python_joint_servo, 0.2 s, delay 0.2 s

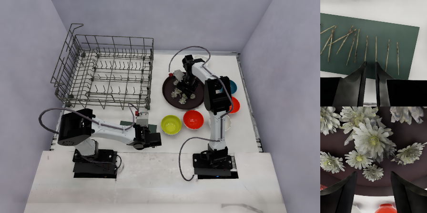R joints 16 128 100 -59 -3 -44, 400 -204 32, 3 6 -100, 86 -50 0, 58. L joints -81 93 47 -42 -43 -83, 123 69 34, 66 7 -75, 6 -100 -4, 14. Camera -199 -21 976, 47 0 -88, 4 -100 2
right.servo_j([0.277, 2.229, 1.753, -1.033, -0.046, -0.767])
right.gripper.move(0.058)
left.servo_j([-1.417, 1.617, 0.826, -0.740, -0.742, -1.441])
left.gripper.move(0.014)

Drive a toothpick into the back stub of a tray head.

right.servo_j([0.277, 2.233, 1.745, -1.024, -0.047, -0.768])
left.servo_j([-1.417, 1.617, 0.826, -0.739, -0.743, -1.441])
left.gripper.move(0.013)
